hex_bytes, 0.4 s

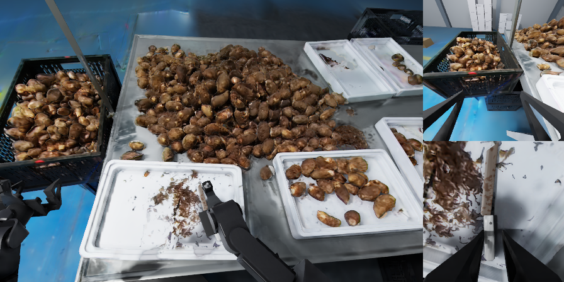R 66 679 144, -7 99 15, 92 0 40, 33. L -456 620 222, -8 36 93, 100 -3 10, 100. Camera 714, 7 84 54, 100 -8 0

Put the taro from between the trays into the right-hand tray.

8C18A153F78F9DF7EB46880080080080080080001F
